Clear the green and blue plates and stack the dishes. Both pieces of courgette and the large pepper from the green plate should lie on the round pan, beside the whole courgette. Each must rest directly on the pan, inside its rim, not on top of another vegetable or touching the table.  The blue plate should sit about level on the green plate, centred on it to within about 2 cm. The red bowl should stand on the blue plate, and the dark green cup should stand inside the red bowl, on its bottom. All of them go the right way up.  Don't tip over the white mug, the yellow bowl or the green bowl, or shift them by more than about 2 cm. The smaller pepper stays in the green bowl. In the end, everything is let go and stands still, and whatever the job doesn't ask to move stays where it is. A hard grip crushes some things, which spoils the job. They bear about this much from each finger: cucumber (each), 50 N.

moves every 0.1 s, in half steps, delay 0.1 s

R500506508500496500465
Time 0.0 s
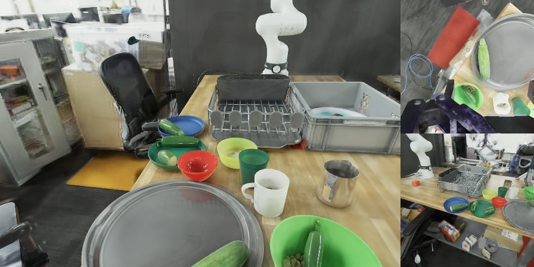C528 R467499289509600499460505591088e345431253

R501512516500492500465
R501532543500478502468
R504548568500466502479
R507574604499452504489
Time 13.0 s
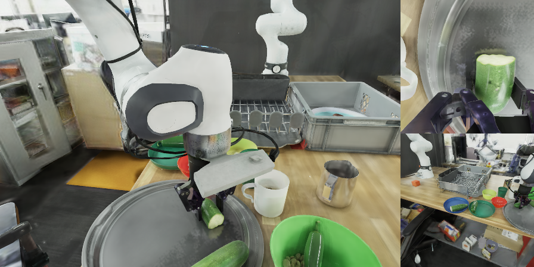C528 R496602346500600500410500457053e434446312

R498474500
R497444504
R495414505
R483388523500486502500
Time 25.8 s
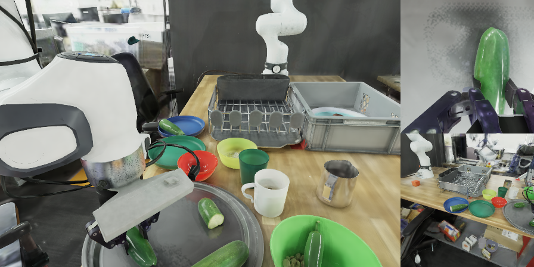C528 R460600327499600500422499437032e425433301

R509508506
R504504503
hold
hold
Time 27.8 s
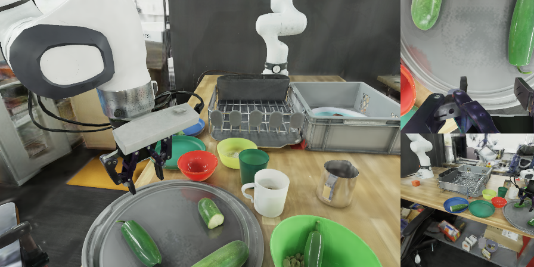C528 R464580352502600503423503436061e411426300

R499472659493506503500
R505488660493506503500
R508500663493504503500
R510510666493504505500
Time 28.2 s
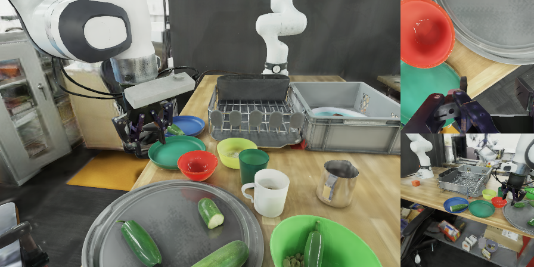C528 R462574378501600504422503437061e411429307

R513514668491504504500
R515518671491506502500
R517520673491506502500
R519524674492506500500
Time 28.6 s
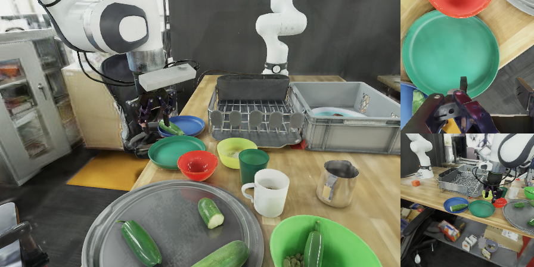C528 R462575404500600503422502437061e416438320

R521528672492506500500
R523530662492506500500
R527532655494506499500
R527532632494506499500
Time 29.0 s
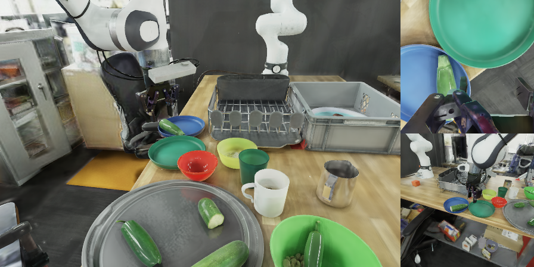C528 R461579430499600503422501437061e419453333

R529532613494506499500
R529528584492506498500
R531524564493508496500
R531516539495508497500
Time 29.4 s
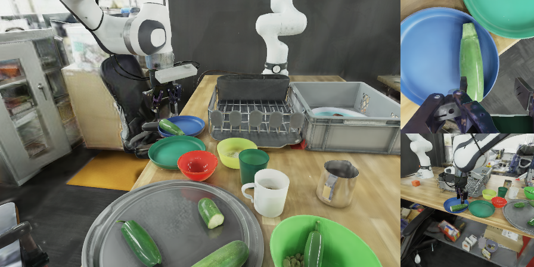C528 R461584447498600502422500437061e420469343

R528510522495506497500
R525502505495506497500
R523494497493506496500
R522488490493506496500
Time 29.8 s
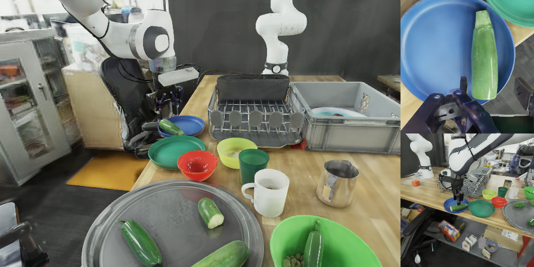C528 R462587452498600503422501438061e420478346

R521486488493506496500
R519486488493506496500
R517488485493506496500
R515490489495504497500
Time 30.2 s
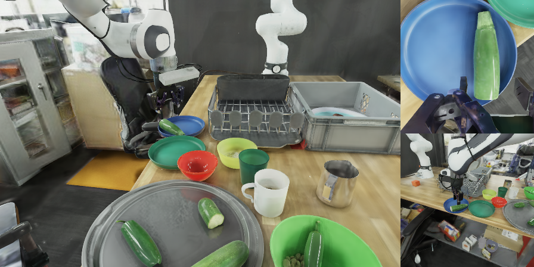C528 R463587452499600502421500438061e420479346

R512494490
R508498493
R503500496
hold
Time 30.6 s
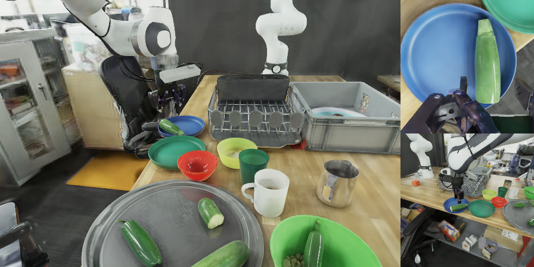C528 R465586451500600500421500439061e420479346

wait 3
R500510502500496502500
R504518503500492502500
R505536505500486500500
R507552506502480500500
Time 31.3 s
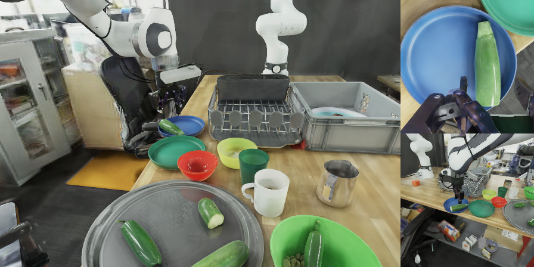C528 R465587450501600499421500439061e421480346

R505562507502480502500
R504564509504484503500
R504556511506488501500
R504546511506492501500
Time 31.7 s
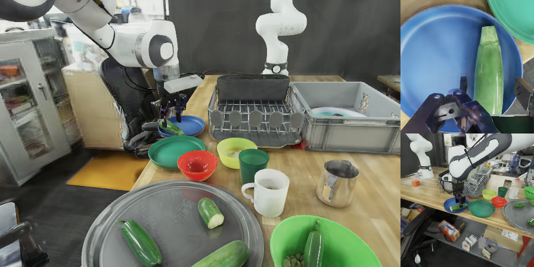C528 R466596449500600497425498433061e421486347

R502530511506494499500
R501518513508494500500
R501508513508494500500
R501502513506494499500
